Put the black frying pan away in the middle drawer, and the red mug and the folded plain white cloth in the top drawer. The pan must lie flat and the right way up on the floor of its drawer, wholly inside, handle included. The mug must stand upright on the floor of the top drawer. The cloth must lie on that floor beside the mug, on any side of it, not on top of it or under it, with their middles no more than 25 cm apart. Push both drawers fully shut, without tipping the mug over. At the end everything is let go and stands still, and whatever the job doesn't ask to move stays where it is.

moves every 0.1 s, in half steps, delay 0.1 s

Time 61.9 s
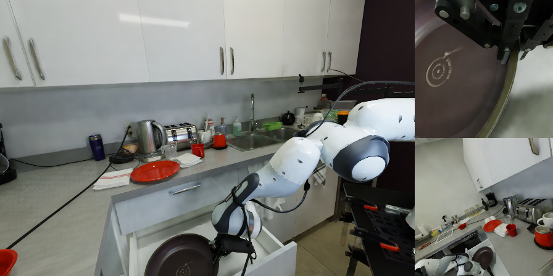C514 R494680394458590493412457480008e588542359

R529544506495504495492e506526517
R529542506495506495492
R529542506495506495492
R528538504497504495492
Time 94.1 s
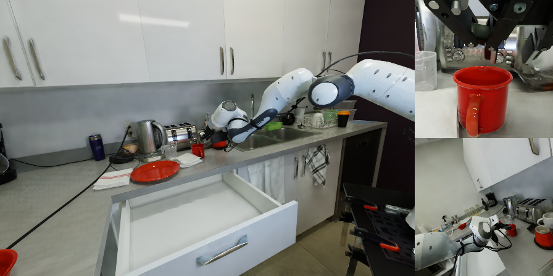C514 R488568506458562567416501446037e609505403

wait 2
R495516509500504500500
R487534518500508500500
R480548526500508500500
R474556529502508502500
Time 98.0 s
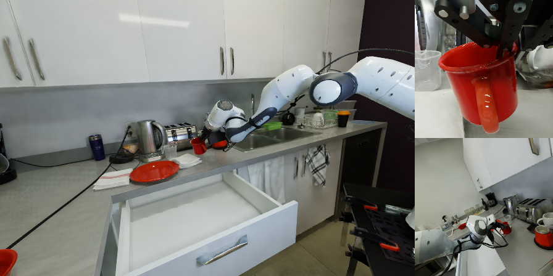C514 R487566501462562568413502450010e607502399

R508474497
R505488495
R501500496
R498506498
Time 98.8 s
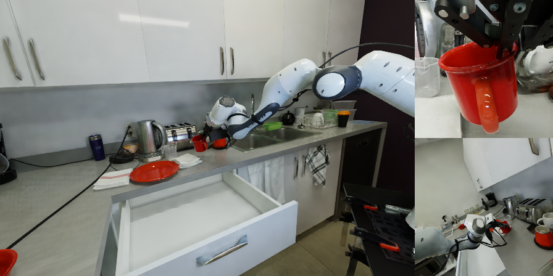C514 R489562501462562569413501451010e608498398

R493500505
R495500505
R493500505
R494500503
R494500503
R495500503
R495500503
R495502503
R497502504
hold
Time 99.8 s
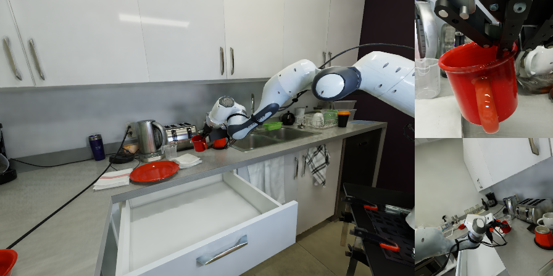C514 R488562501462561569413501451010e608498398

hold
hold
hold
hold
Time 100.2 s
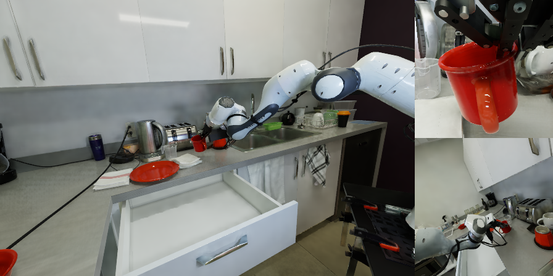C514 R488563501462561569413501451010e608499399

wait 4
R492500469498490500491
R484498441496480499491
R480500414492472499491
R482500397490468497491
R489496389490468497491
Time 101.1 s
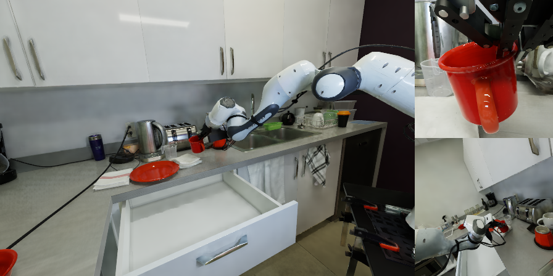C514 R483563495455561565417499444010e608498398

R500492409493474495491
R505494406493474495491
R504494402491472495491
R501496391491468495491
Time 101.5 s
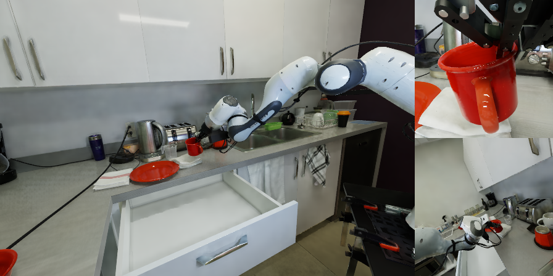C514 R479563483446563556426496433010e610494398

R505496408493474495491
R505494404493472495491
R502494399492470497491
R499494389490468497491
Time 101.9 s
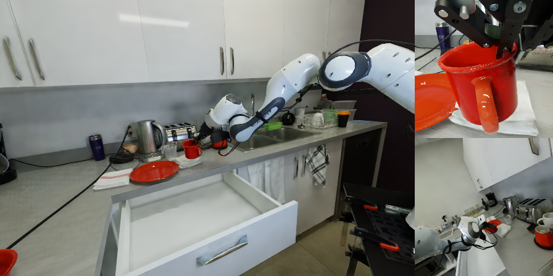C514 R476562473440564548434495425010e612491398

R503496406490474497491
R501498403493474495491
R498500401493472495491
R493500390492468497491
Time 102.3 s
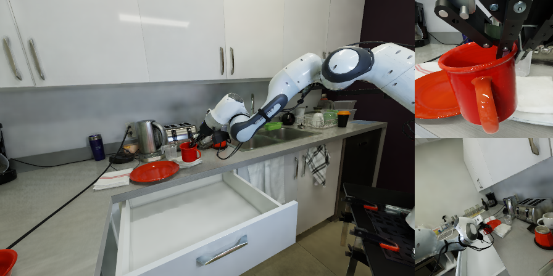C514 R473562461434566537445492417010e615489400

R499500407492472497491
R495506406492472497491
R489514406492470497491
R482522397492468497491
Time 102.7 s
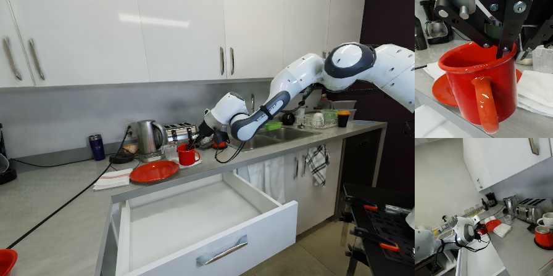C514 R470561447429567524459490409010e618489403

R484522411494472497491
R482530413495472495491
R478534410495470495491
R471538403495468495491
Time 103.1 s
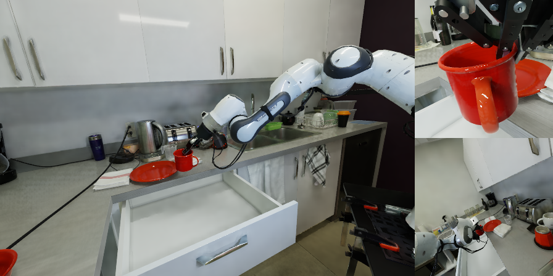C514 R467564437427567515470488405010e619491405

R475530418494472497491
R470536423496474497491
R464542428496472497491e475550507
R458550424498470498491
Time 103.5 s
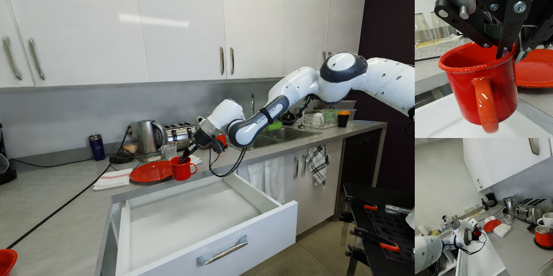C514 R464570424427568502485487402010e617497408

R461542434498474498491
R459550434498476500491
R457556433498476500491
R453566431498476500491
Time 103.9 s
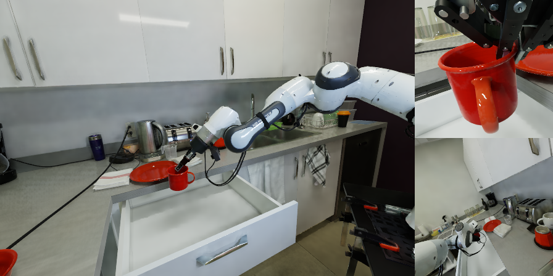C514 R460576417427568494496487401010e615504410

R460554442498480500491
R459560446498482500491
R462566450498482498491
R464566453498484498491
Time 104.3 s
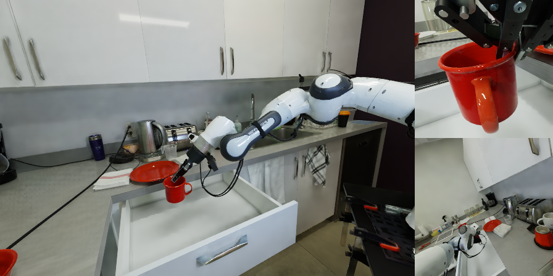C514 R456587410428568486506486401010e611515409

R466576457498486500491
R467582459498488500491
R469578463498490500491
R470582468498490500491
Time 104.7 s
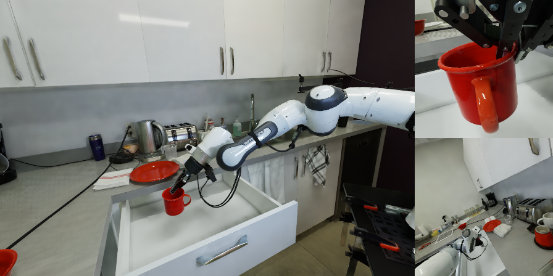C514 R453599407429568482512486402010e607525407

R472582470498492500491
R474576472498492500491
R474570472500494500491
R474560472e469550447
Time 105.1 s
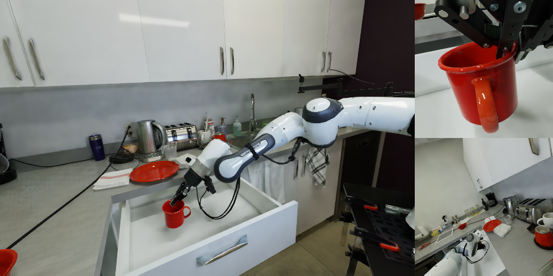C514 R452612405430569480515486402010e604536404

R475548474
R477536475500494500491
R479516479
R483514479
